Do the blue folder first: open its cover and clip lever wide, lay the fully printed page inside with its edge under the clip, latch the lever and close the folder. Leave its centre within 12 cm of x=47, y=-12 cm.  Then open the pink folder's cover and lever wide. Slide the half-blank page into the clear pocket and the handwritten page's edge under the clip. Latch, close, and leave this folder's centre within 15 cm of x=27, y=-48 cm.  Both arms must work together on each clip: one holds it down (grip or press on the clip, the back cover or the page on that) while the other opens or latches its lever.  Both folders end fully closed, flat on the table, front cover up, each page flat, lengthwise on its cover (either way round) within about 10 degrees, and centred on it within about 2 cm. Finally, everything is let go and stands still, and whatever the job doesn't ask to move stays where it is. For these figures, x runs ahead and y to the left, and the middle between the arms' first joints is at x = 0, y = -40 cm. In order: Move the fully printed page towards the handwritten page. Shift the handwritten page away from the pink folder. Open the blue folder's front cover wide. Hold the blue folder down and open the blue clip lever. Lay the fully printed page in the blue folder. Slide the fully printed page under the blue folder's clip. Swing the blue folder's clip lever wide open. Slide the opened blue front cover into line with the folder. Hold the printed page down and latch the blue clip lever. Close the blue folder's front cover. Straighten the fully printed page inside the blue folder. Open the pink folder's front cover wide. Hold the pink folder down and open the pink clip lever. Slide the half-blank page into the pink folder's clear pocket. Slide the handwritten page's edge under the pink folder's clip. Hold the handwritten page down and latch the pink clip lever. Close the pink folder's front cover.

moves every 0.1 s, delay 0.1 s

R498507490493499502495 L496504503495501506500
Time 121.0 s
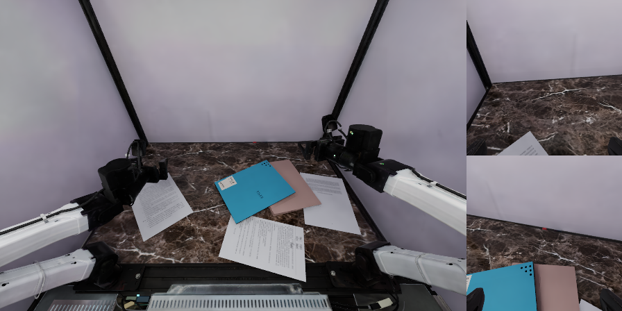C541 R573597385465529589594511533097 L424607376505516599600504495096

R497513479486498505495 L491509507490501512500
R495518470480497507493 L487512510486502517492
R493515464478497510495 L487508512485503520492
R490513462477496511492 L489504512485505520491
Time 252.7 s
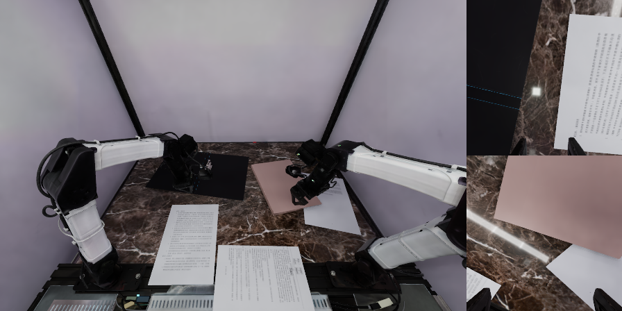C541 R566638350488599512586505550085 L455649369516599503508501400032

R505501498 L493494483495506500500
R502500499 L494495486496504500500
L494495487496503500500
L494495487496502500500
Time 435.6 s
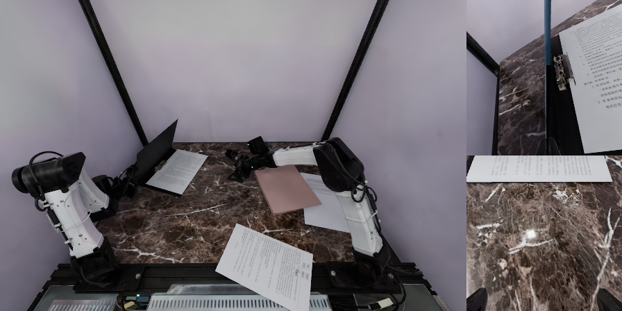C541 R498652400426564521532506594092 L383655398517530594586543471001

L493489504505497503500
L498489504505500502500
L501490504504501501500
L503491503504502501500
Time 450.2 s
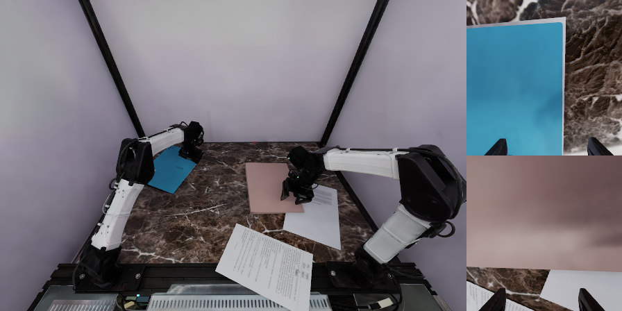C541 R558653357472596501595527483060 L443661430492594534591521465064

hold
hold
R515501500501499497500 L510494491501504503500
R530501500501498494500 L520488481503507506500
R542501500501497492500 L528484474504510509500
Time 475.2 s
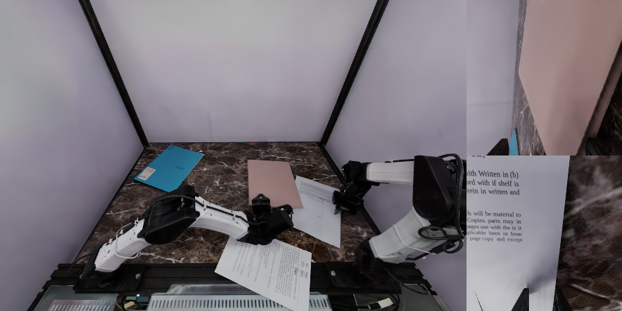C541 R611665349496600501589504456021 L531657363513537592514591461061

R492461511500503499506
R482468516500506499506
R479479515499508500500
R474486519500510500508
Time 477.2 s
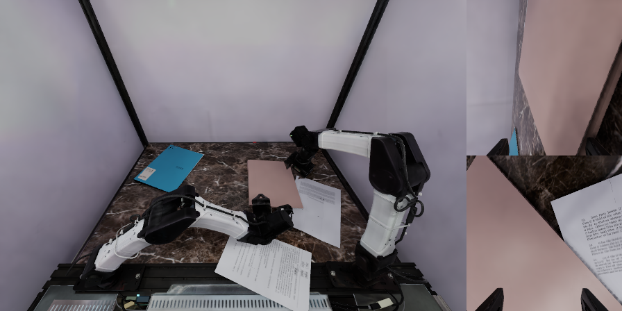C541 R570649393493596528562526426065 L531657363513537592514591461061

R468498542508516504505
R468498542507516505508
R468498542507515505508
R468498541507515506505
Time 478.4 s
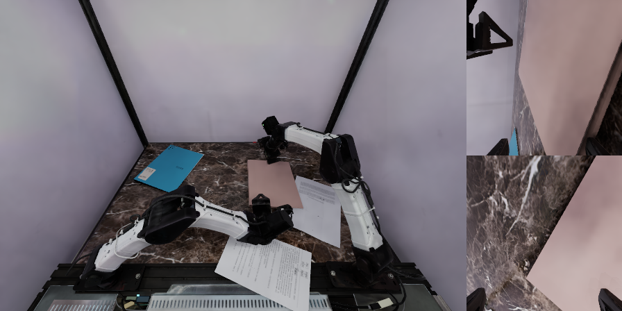C541 R540651426484587546528549417094 L531657363513537592514591461061

R488517512502507503500
R490519509502506501500
R491517508502505501500
R492519505502504500500
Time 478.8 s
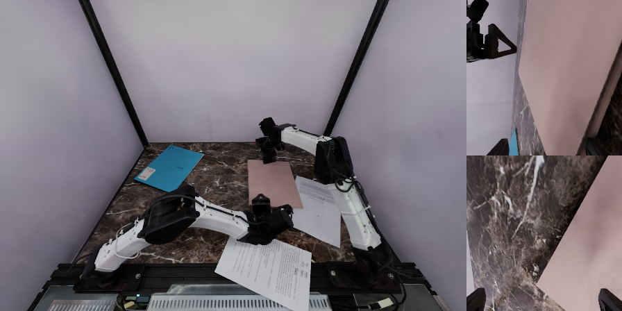C541 R538654429483586548522550416094 L531657363513537592514591461061

R494518504501503499500
R495519503
R496520501
R496523500
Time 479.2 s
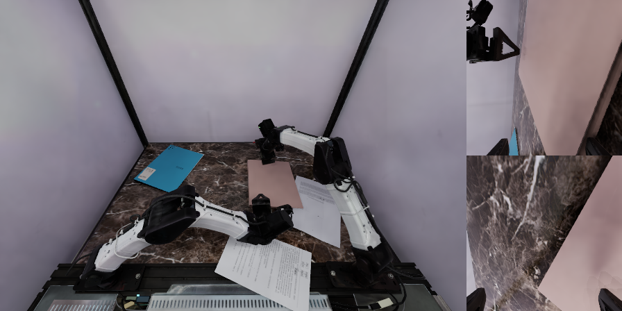C541 R537655430482585549521552417094 L531657363513537592514591461061

R497524499
R497521500
R496517501
R496516500
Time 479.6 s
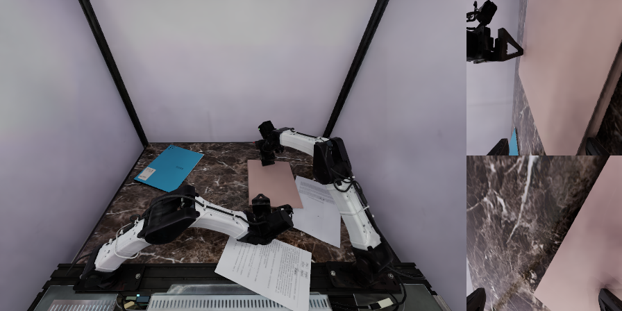C541 R537658430482586549521552417094 L531657363513537592514591461061

R496516500
R497515500
R497516499
R498514499
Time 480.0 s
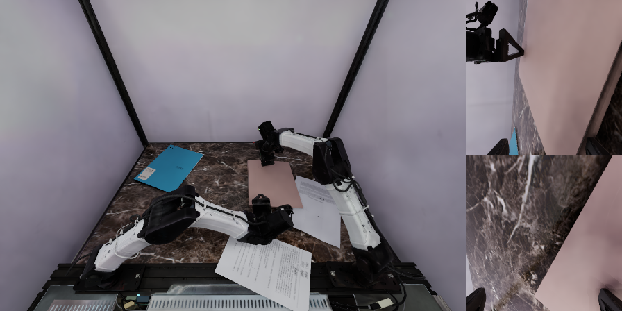C541 R537658431482585549520552417094 L531657363513537592514591461061

R498513499
R499513498
R501509498
R501509497
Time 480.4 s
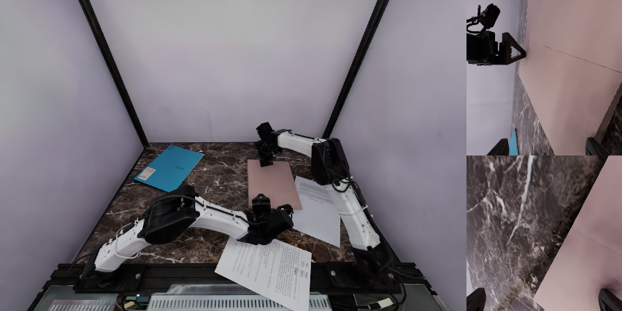C541 R536659431484585551520553417094 L531657363513537592515591461061

R501509497
R501509497
R501497495499500500500 L500499495
R502484494 L500498489500500502500
R505477490499497499500 L502496491501501510518
R507470486499495497500 L504494493503502517518
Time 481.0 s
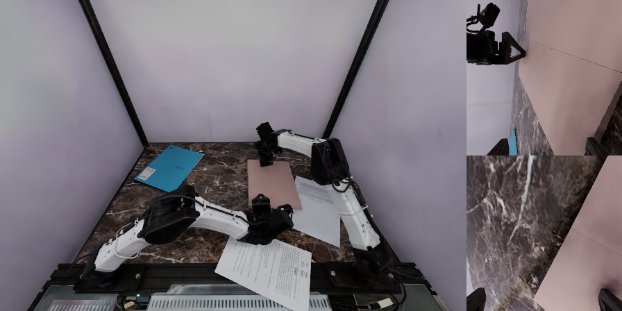C541 R536659431485585551519553417094 L531657363513537592515591461064

R510468484499488493500 L505494496504502523529
R513467482498482489500 L502502499505502529517
R514465483499477487500 L497518500503502528512
R515462486500475486500 L493529500502502525500
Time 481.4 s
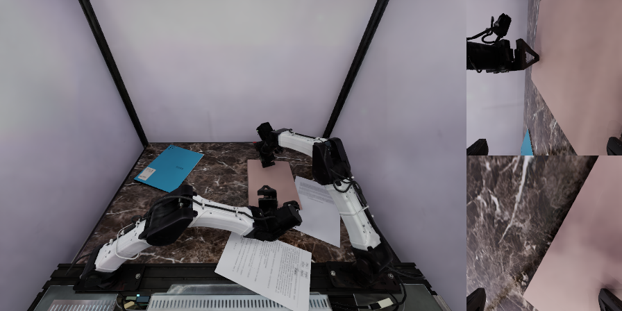C541 R538659428486587547529549418094 L535649363511535593507593464095

R516461488501474487500 L491530499501502520500
R515459490502473488500 L493523499501501515500
R515459492503472489500 L494517499501500511500
R515460493503472489500 L494516499501500510500
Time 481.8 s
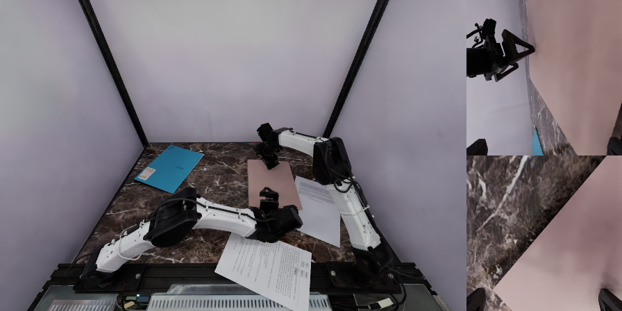C541 R540660423489591540554539425094 L535652363509536593496593465095

R517462494503472490500 L494516499501500509500
R518465493502473490500 L495516499501500509500
R519468492501472490500 L495515499500500508500
R518468491501472490500 L496511499500500506500
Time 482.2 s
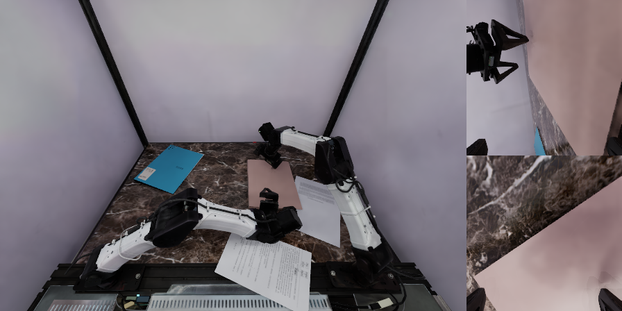C541 R543659422490593536574531440094 L534655363507535593491593465095

R518468491501472491500 L498503499
R518468491501472491500 L501496499
R517467492501471492500 L501497499
R517467492501471493500 L502497499
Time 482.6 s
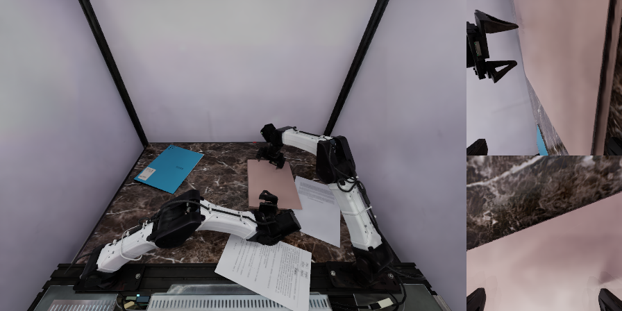C541 R547661419492595530589520460094 L533657363505536593487593465095

R517468492500471493500 L501498499
R517468491500471493500 L501498499
R516468492500471493500 L501498499
R516467491500471494500 L501498499
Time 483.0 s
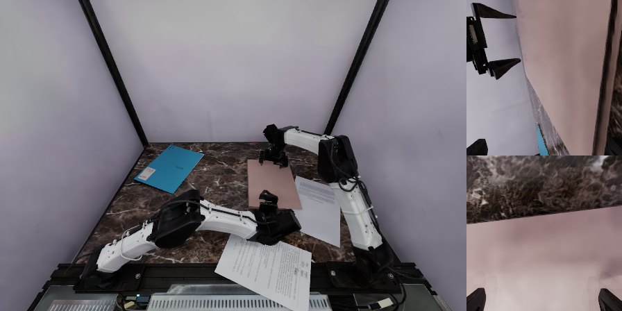C541 R551661417494597525598511483094 L533657363505536593487593465095

R516467491500471495496 L501498499
R517466491500471495500 L501498500
R517465491500471495500 L501498500
R516465491499470496500 L501498499
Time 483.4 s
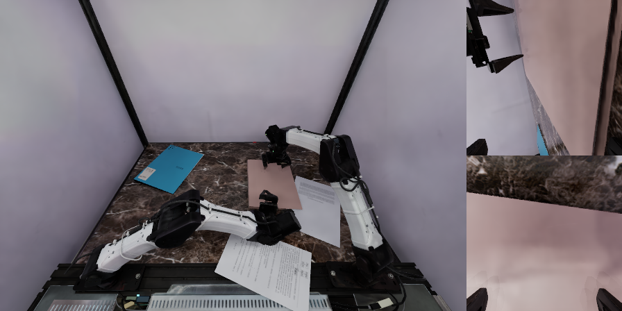C541 R554662415496598520600503508091 L533657363505536593487593465096

R516465490499470496500 L501498500
R516466490499470497500 L501498500
R516464491499470497500 L501498500
R516464490499470497500
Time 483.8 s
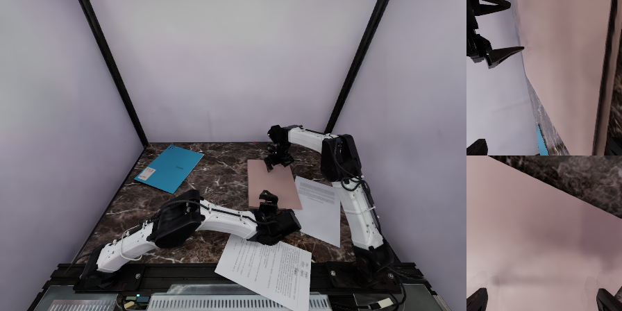C541 R558661413498599514594497534091 L533657363505536593487593465096

R515464489498470498500
R515464490498470499500
R515464490498471499500
R515463491499471500500
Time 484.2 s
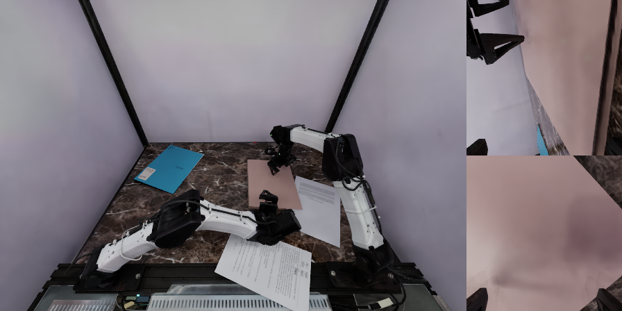C541 R561661411500600508582495557091 L533657363505536593487593465096

R514463492499470501500
R514463492499470501500
R514464491499470502500
R513465490499470502500
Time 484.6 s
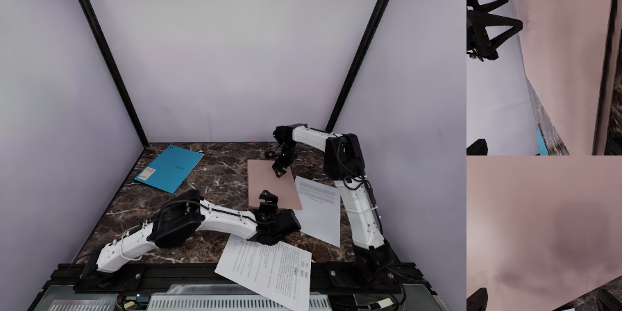C541 R565661409502600502564497577091 L533657363505536593487593465096

R513467490498470502495
R513470488498470502495
R514477487497470503500
R514481486496470503500
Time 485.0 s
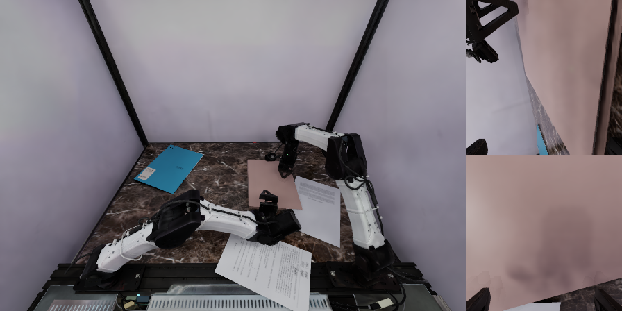C541 R567661408504600499542499591086 L533657363505536593487593465096

R514484487496470504500
R512485489497470504500
R509494491498477504500
R506502493500484505500
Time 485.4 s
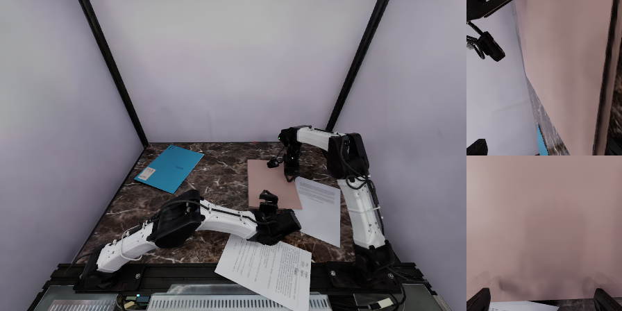C541 R571664404506600493517506598086 L533657363505536593487593465096

R503500498502491505500
R502503498501495505500
R501505498500496505500
R501508498499497505500
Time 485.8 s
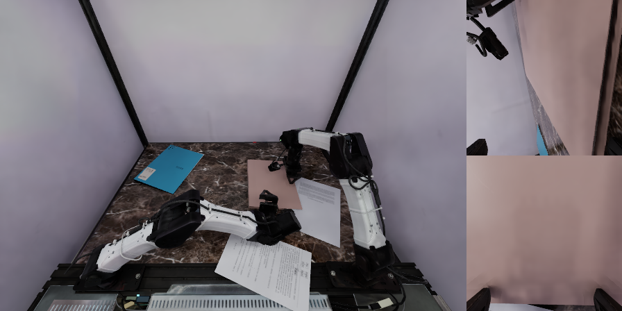C541 R572666404505600495509504600086 L533657363505536593487593465096

R502513494497498504500
R503518491494498503500
R503518490494498503500
R504522487492498503500
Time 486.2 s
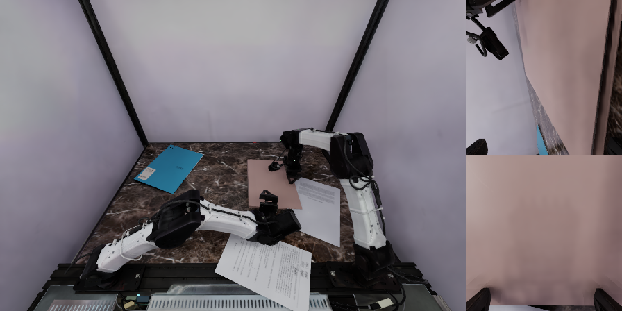C541 R572666404505600496508503600086 L533657363505536593487593465096

R504526485491498503500
R505528483490498502500
R505528483490498502500
R505531482489498502500
R506533480488498502500
R506536479488498502500
R506538477487498501500
R506539476486498501500
R506539476486498501500
R506539477486498501500
R506539477486498501500
R506539477486498501500
R506538477486498501500
R506538477486498501500
R506538477486498501500
R506538477486498501500
R506538477486498501500 L500500503
R506538477486498501500 L499500506
R506538477486498501500 L499500505
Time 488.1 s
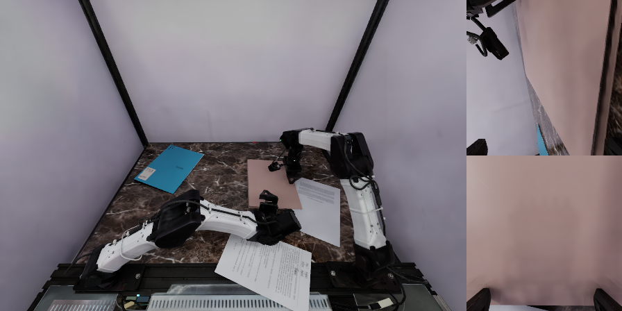C541 R572666404505600497508503600086 L533657363505536593488593465096

R506539477486498501500 L499501508
R506538477486498501500 L497502511
R506538477486498501500 L497504510
R506538477486498501500 L497504511
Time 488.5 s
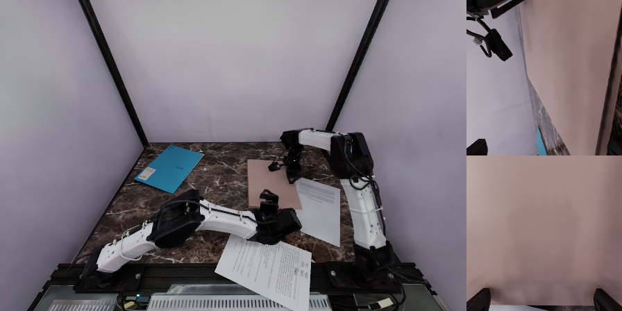C541 R572666404505600497508503600086 L534656363506535593489593466096

R506538477486498501500 L496505513
R506538477486498501500 L496506515
R506538477486498501500 L495506517499500503500
R506539477486498501500 L496506517499500503500
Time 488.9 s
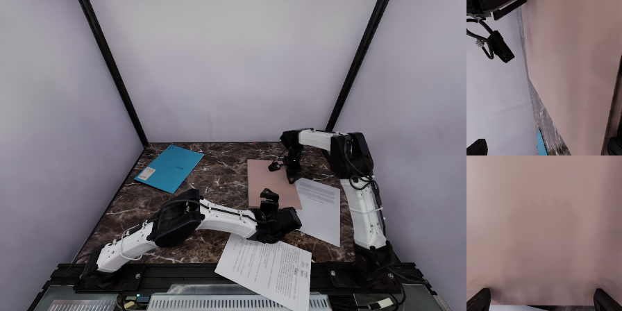C541 R572666404505600497508503600086 L534656364507535593489593466096

R506538477486498501500 L495506519
R506539476486498501500 L495506522
R506538476486498501500 L495506524
R506539476486498501500 L495505526
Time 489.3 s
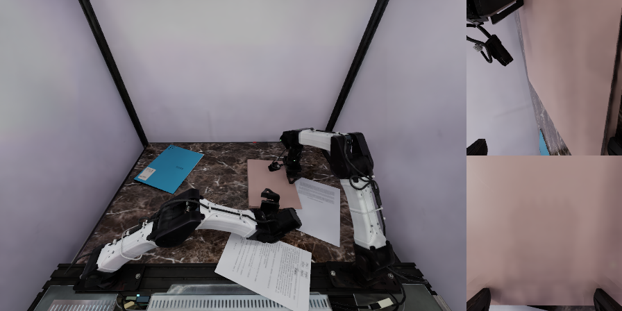C541 R572666404505600497508503600086 L535656364508536593486593466096

R506538476486498501500 L495505528500497499500
R506538476486498501500 L494505528500497498500
R506539476486498501500 L494504527500496498500
R506539476486498501500 L494504527501496497500
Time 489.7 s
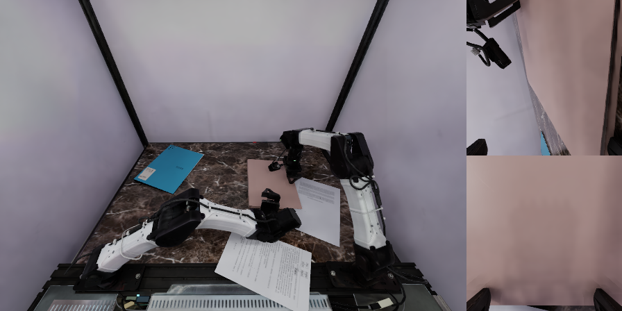C541 R572666404505600497508503600086 L535656365509537593483592465096

R506539476486498501500 L493503526501495497500
R506539475486498501500 L493504526501495497500
R506538475486498501500 L493504526501495497500
R506538475486498501500 L493504526501495497500
R506538476486498501500 L493503526501495497500
R506538475486498501500 L491503518501495497500
R506539475486498501500 L489503512501495497500
R506539475486498501500 L489503511501495497500
R506538476486498501500 L487504507501495497500
R506538476486498501500 L486504503501496498500
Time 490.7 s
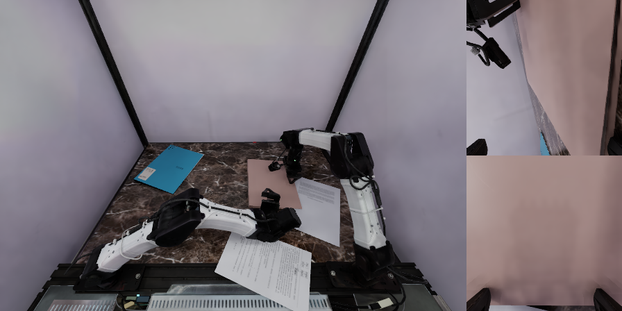C541 R572666405505600497508503600086 L535656365509537593484592465096

R506538475486498501500 L486504500501496498500
R506538475486498501500 L486505499501496500500
R506539475486498501500 L487508502501496501500
R506539475486498501500 L487512504501497503500
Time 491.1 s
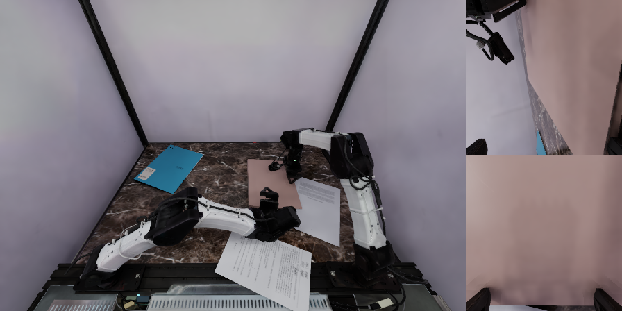C541 R572666405505600497508503600086 L534655365509536593490593465096

R506538475486498501500 L487513506501498505500
R506538476486498501500 L488513508501498505500
R506538476486498501500 L488512510501498505500
R506538475486498501500 L489511511501498505500
